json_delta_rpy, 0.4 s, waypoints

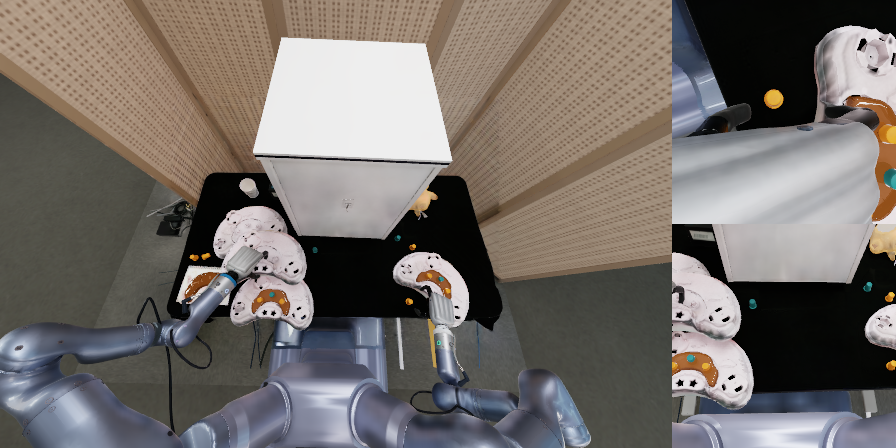R 235 -368 65, 21 37 -91, 93 -37 6, 72, tips 4 91 124, -6 150 141, -14 88 86, -30 82 72, -47 87 67. L 353 251 127, -13 -19 -97, 97 -23 -8, 61, tips -14 98 126, -7 146 141, 8 84 88, 24 83 75, 41 91 65. Camera 222 -24 901, 37 -1 -93, 0 -100 2

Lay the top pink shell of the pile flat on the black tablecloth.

{"right": {"position": {"x": -1.6, "y": 19.4, "z": -17.9}, "rotation": {"roll": -2.4, "pitch": 4.1, "yaw": -0.1}, "grip": 0.76, "thumb": {"thumb_x": 0.0, "thumb_y": 0.1, "thumb_z": -0.1}, "index": {"index_x": 0.1, "index_y": 0.5, "index_z": 0.0}}, "left": {"position": {"x": -38.0, "y": -140.1, "z": -11.5}, "rotation": {"roll": -0.1, "pitch": 0.7, "yaw": -7.2}, "grip": 0.17, "thumb": {"thumb_x": 0.0, "thumb_y": -0.1, "thumb_z": 0.1}, "index": {"index_x": 0.0, "index_y": -0.1, "index_z": 0.0}}}
